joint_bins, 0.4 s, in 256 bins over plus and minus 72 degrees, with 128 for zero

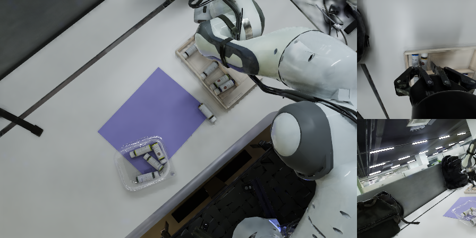R joints -51 56 22 -88 -27 138 -105, 580 -369 31, -1 1 -100, -100 6 1, 30. Camera 361 1 1001, 9 -8 -99, -66 -75 0

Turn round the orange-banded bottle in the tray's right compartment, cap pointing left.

128 128 128 128 128 128 128 95
